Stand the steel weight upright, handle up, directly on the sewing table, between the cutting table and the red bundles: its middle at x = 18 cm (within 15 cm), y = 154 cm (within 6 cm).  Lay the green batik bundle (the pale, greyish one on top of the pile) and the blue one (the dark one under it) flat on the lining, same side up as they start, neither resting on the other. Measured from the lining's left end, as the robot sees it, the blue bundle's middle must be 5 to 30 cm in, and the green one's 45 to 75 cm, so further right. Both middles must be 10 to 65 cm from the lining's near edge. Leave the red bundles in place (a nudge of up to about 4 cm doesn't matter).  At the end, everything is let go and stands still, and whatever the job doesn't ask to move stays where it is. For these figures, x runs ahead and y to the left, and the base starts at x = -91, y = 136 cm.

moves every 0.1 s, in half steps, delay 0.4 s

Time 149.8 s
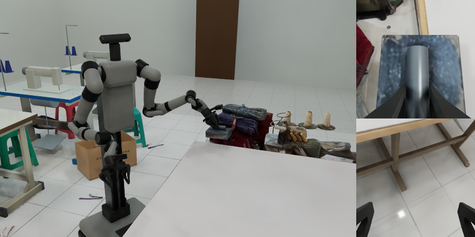C521 R433700559542564436427481434089e361664655 L561686703563571470458499409023e452665731

L491564566506496502490
L491582545505496504490
L489588528503496505490
L490586518503496505490
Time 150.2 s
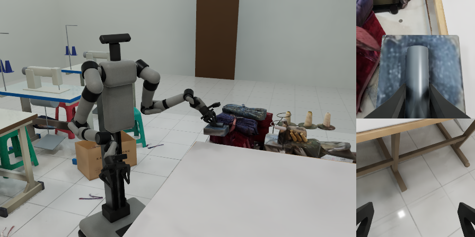C521 R433700559542564436427481434089e361664655 L559687716564571469458498409023e447664738

L495580524506496502490
L498572533507496501490
L497564534506494502490
L492556530506494502490
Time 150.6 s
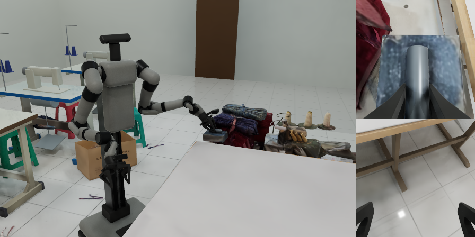C521 R434700559542564436428481434089e361664655 L558701719563571469458498409023e444665739

L493534526504496501490
L497524521
L502524523
L497530524504496501490
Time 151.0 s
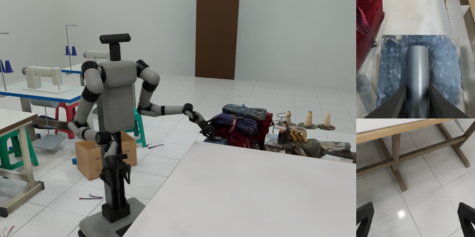C521 R434700559542564436428481434089e361664655 L557715720563572470459498409023e443665738

L495528524506496502490
L496524526504496501490
L499520526504496501490
L500520524504496501490
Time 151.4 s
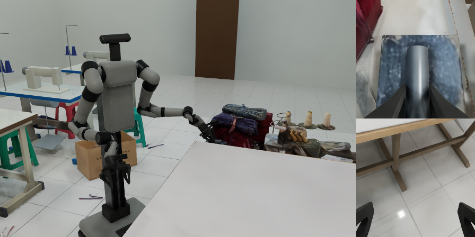C521 R434700559542564436428481434089e361664655 L558718720563571470458498409023e443665737

L496526523504496501490
L492524525505496504490
L488522526505496504490
L488520526505496504490
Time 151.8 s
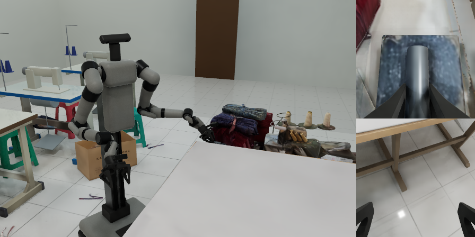C521 R434700559542564436428481434089e361664655 L558721720563571470458499409023e443665737

L488520526505496504490
L488520526505496504490
L488520526505496504490
L486520525503496505490
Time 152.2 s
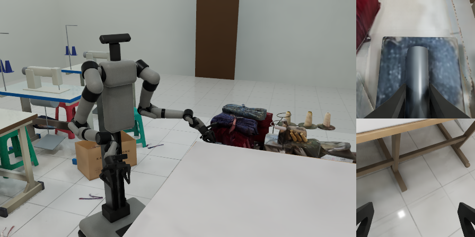C521 R434700559542564436428481434089e361664655 L559722719564570470458499409023e444666736

L488518524503496505490
L488516524503496505490
L487516518503496505490
L490514512
L491512511
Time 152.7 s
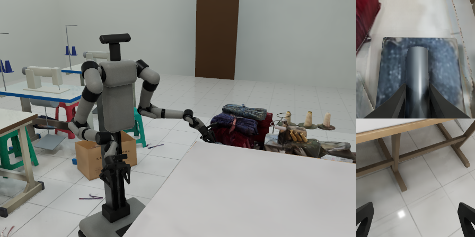C521 R433700559542564436427481434089e361664655 L559722719564570470458499409023e444666736

L491512508
L491512508502498504518
L492510506502498501518
L493510505500500503516
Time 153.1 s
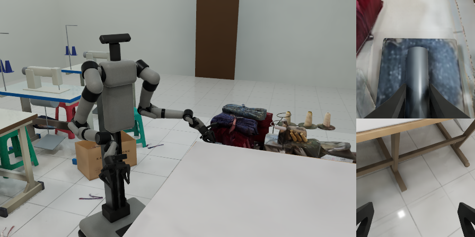C521 R433700559542564436427481434089e361664655 L559722720564571470459500409023e444665736

L489512491
L491510489
L492510491
L492508493
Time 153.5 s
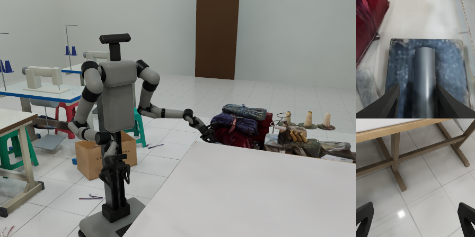C521 R433700559542564436427481434089e361664655 L559721722565571473460501408039e444665736

L494484495499506502500
L497456497499508502500
L503432500500510497508
L507424504498510496508
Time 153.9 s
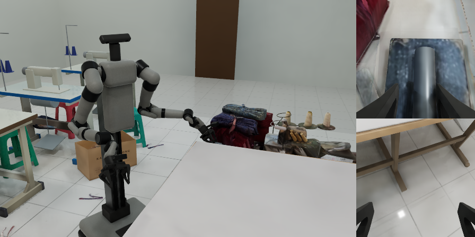C521 R433700559542564436427481434089e361664655 L559722722565571472460501408039e444665737

L503430500497512497508
L502432504498512499505
L503428503500512497507
L504428501498512496505
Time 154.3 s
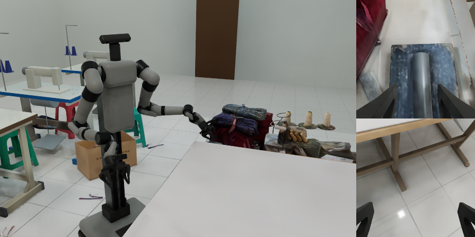C521 R433700559542564436427481434089e361664655 L558712722563571468454500411046e443664741

L509430502497512497507
L512432508498512499505
L519432508498510499505
L523432510498506499500
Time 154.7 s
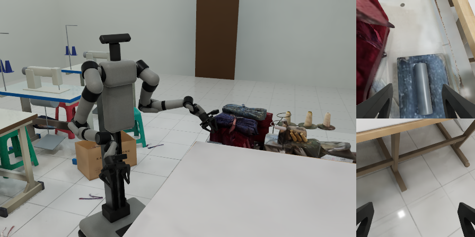C521 R433700559542564436427481434089e361664655 L559700723561570464448501414053e444662746

L528434513500500500500
L534434516500496500500
L537438519500494500500
L540442524500494500500
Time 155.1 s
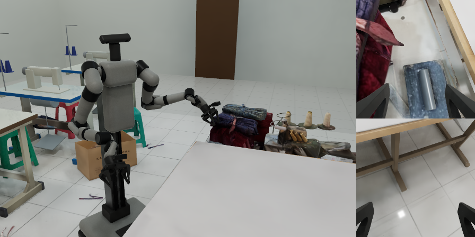C521 R433700559542564436427481434089e361664655 L561687726558570460443500418059e448659751

L543442524500494503500
L544444525500494503500
L546444526500494500500
L546448529500492500500
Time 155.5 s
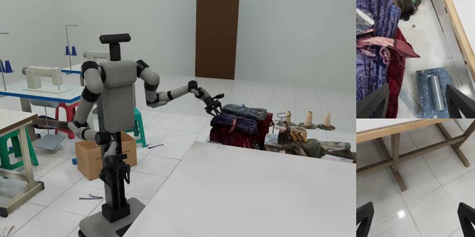C521 R433700559542564436427481434089e361664655 L567676731559572463446501416060e457655753

L546452532502492501500
L549452535503492500500
L551458542503490500500
L551466542503490503500
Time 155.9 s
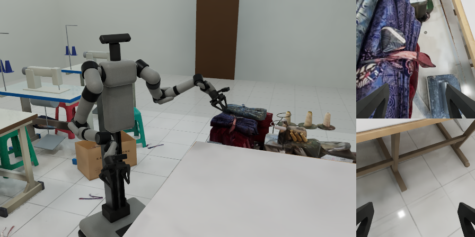C521 R433700559542564436427481434089e361664655 L575667737559574467451500413060e467650755

L551478542502488504500
L551488539502490504500
L547494538502490504500
L541496532502492501500
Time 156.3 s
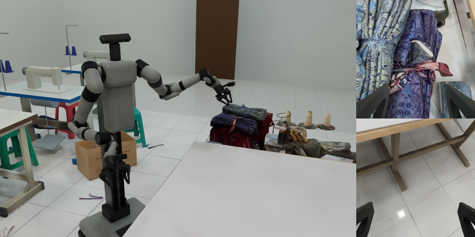C521 R433700559542564436427481434089e361664655 L586660747559576473459500409060e478642755

L536494523503494500500
L522494514
L519492511503496497500
L521494515
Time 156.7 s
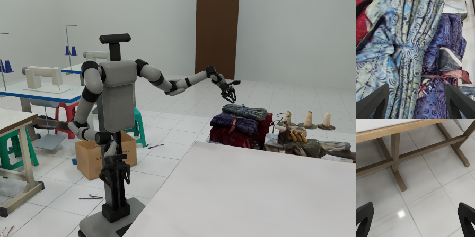C521 R433700559542564436427481434089e361664655 L593660755558579478465499406060e485636755

L520498517503496500500
L517494514
L518490510501496498500
L518492510
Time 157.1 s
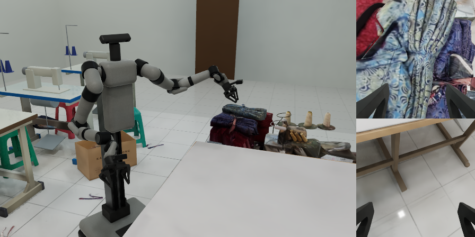C521 R433700559542564436427481434089e361664655 L597661758558579480468499405060e489633753

L516496509503498500500
L514496512
L510492506
L509490502
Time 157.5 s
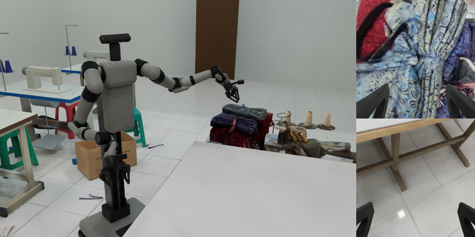C521 R433700559542564436427481434089e361664655 L599661760557580481470498405060e491631752

L506492500
L506494500
L504494501
L504494501
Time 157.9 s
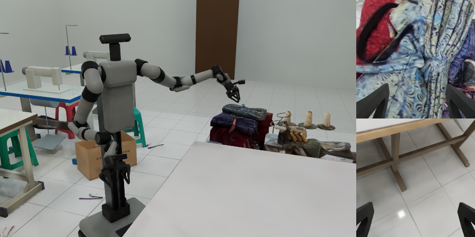C521 R433700559542564436427481434089e361664655 L601662762557580482471499404060e493629752

L504496501
L504496501
hold
hold
hold
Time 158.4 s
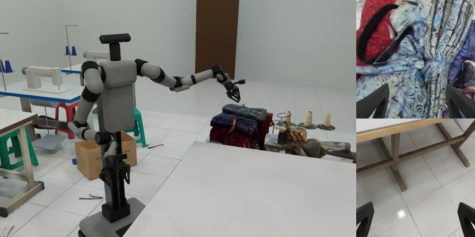C521 R433700559542564436427481434089e361664655 L601661762557580482471499404060e493629752

hold
L503506500502498501500
L504510498502498504500
L505510497502500504500
L506508500502500504500
L508508499502502504500
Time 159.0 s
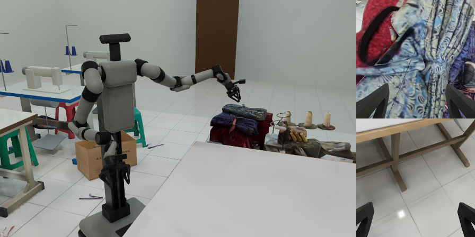C521 R433700559542564436427481434089e361664655 L602661762557580483471500404060e493628751

L507508498502502504500
L507508498502500504500
L507508498500500506500
L507508498
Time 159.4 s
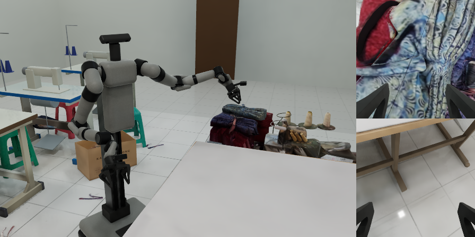C521 R433700559542564436427481434089e361664655 L602664762554582484471500404060e495627750

L507506498500500503500
L504510498
L504510498500500503500
L504510498
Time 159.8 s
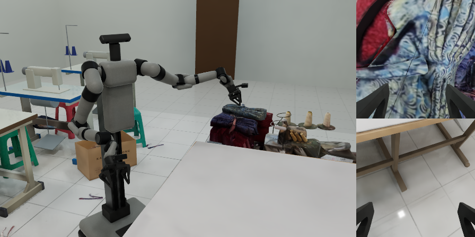C521 R433700559542564436427481434089e361664655 L603667762551585485471501404060e498624749

L503512497
L501508498
L500514497
L497520497
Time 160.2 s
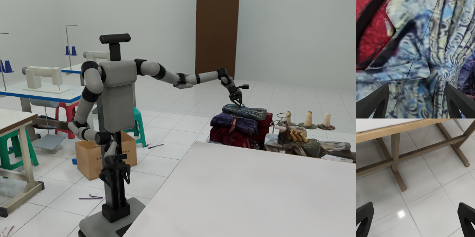C521 R433700559542564436427481434089e361664655 L604669762549586486471500404060e499622747

L497518497
L497518497
L497520497
L498518496
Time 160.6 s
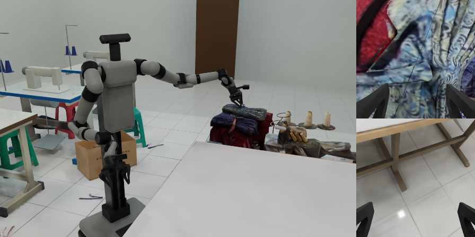C521 R433700559542564436427481434089e361664655 L605670762550586486471501404060e500622747

L497522495
L500500500500500500500
L500500500
hold
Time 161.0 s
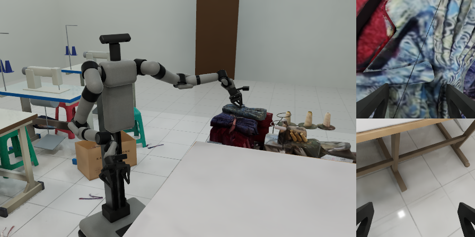C521 R433700559542564436427481434089e361664655 L605672762550585486471501404060e500622746

L498504499
L498510499
L498516499
L498518499
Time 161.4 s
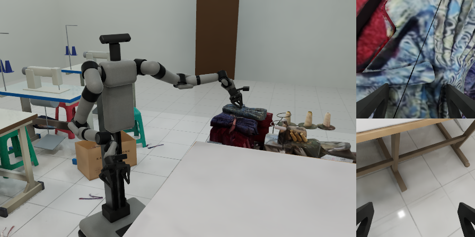C521 R433700559542564436427481434089e361664655 L605672762550585486471501404060e500622746

L496514499500500500460
L496512499500500500460
L493520499499500504460
L490522499498498506475
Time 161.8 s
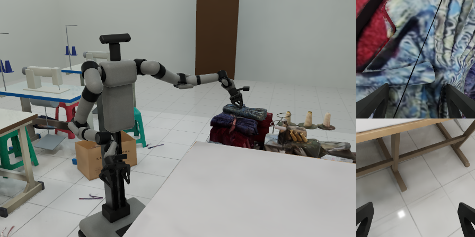C521 R433700559542564436427481434089e361664655 L606672762551585486471502404060e500622746

L487524500499498504489
L489520498497500503490
L490518499497498503490
L492514501
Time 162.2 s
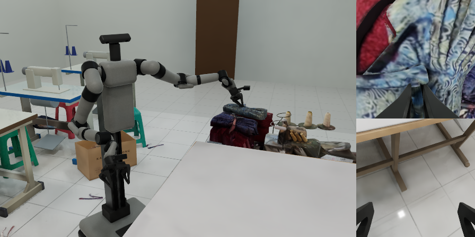C521 R433700559542564436427481434089e361664655 L607671762552584486470503405011e500622746

L492514501
L492514501
L493514499
L493514499
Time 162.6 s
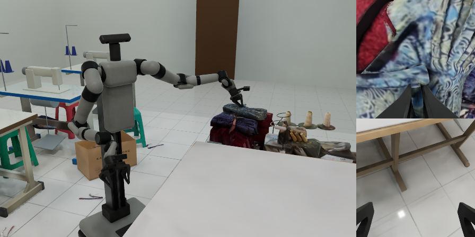C521 R433700559542564436427481434089e361664655 L607672762552584486470503405011e500622746

L492514501
L492514501
L493514499
L491488498497500500490
L490464497495500496490
L491442495494500492490
L498426490494500489491
L500420487492502488491
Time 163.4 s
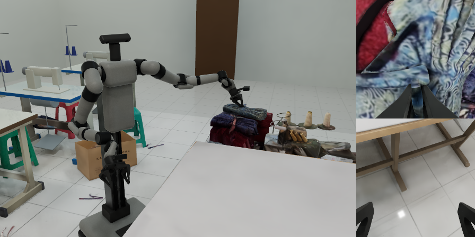C521 R433700559542564436427481434089e361664655 L606671762552584487471503404011e499623747

L506410484492504485491
L508400472492504482491
L504398461493504481491
L499414443493512483492
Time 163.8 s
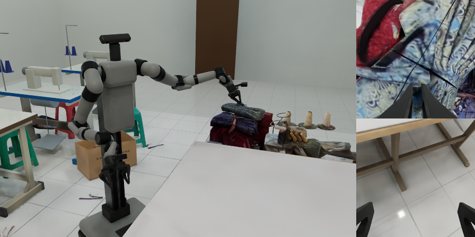C521 R433700559542564436427481434089e361664655 L603665763554583486473502404010e496626750

L492438433495518488492
L485462426495520490492
L483470425495518490492
L484472423495516490492
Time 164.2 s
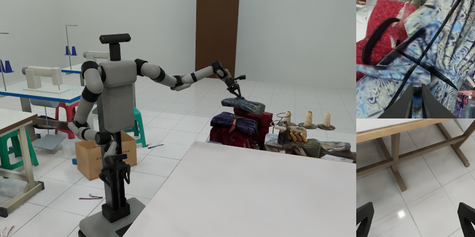C521 R433700559542564436427481434089e361664655 L602650757561577481471500404009e493628752

L486470424495516490492
L486470424496516489492
L486474424496516489492
L487478423497516492492
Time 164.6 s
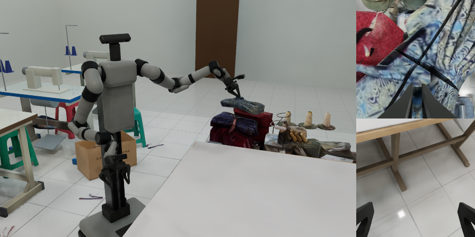C521 R433700559542564436427481434089e361664655 L597650743559576473460498408009e490632752

L489478424497516492492
L491474421496516489492
L494470421496516489492
L497470418496514489492
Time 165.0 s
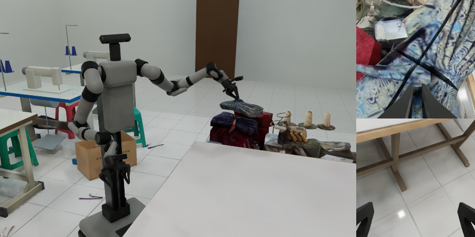C521 R433700559542564436427481434089e361664655 L593650731558574466452498412009e488636751

L500468421496510489492
L500468421497510492492
L500468421497510492492
L503468420496510489492
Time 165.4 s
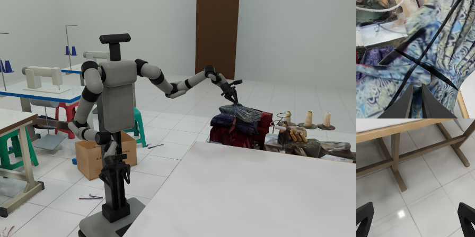C521 R433700559542564436427481434089e361664655 L589652717555573460444497417009e487640748

L504468419496508489492
L505470420497508492492
L505468420497508492492e522488474
L509466426496508489492e521488476
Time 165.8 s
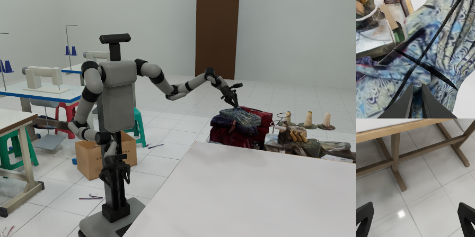C521 R433700559542564436427481434089e361664655 L587654702553572456439497421009e488642743

L507468424496510489492
L504470422495508490492
L503470423495508490492
L503470426496508489492
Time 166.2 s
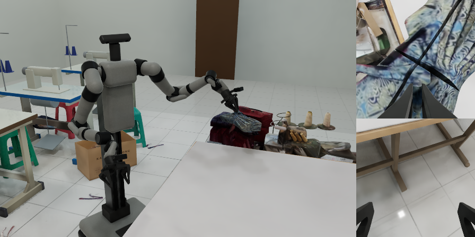C521 R433700559542564436427481434089e361664655 L585656687551572453435497424009e490643737

L500470426496506489492
L497470426495506490492
L494470424497508492492
L493470425497508492492
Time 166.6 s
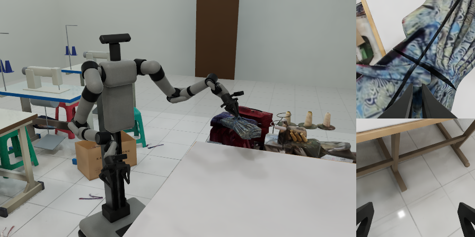C521 R433700559542564436427481434089e361664655 L583658672548572450430497429009e491643732

L492468427495508490492
L489472430495506490492
L486474430497506492492
L483474428495508493492e508490472
